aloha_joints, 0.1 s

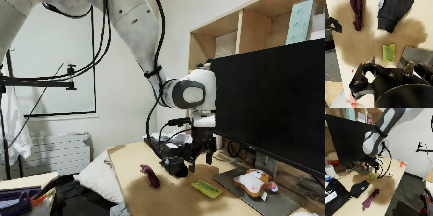R joints 2 28 -5 -114 1 143 79, 610 -30 89, 1 -3 -100, 99 16 0, 87. Camera 241 -441 387, 45 88 -15, 89 -45 2
[0.040, 0.489, -0.081, -1.996, 0.014, 2.501, 1.381, 1.00]

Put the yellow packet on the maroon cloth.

[-0.013, 0.581, -0.040, -1.884, 0.028, 2.471, 1.311, 1.00]
